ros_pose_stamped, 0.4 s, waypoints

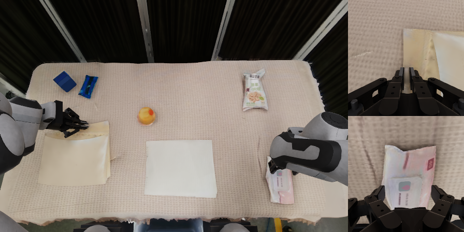R 250 -457 48, -30 2 -95, -7 -100 0, 77. L 461 359 24, 10 -57 -81, -99 -17 0, 9. Camera 162 -36 873, 37 0 -93, -1 -100 0
right_pose: {position: {x: 0.2499, y: -0.4572, z: 0.0478}, orientation: {x: -0.988, y: 0.034, z: 0.151, w: 0.004}}
right_gripper: {position: 0.0767}
left_pose: {position: {x: 0.4609, y: 0.3591, z: 0.0236}, orientation: {x: 0.729, y: -0.613, z: 0.235, w: 0.196}}
left_gripper: {position: 0.0089}

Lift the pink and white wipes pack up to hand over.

right_pose: {position: {x: 0.2541, y: -0.4530, z: 0.0334}, orientation: {x: -0.988, y: 0.034, z: 0.152, w: 0.004}}
right_gripper: {position: 0.0765}
left_pose: {position: {x: 0.4428, y: 0.2925, z: 0.0231}, orientation: {x: 0.572, y: -0.756, z: 0.193, w: 0.252}}
left_gripper: {position: 0.0001}
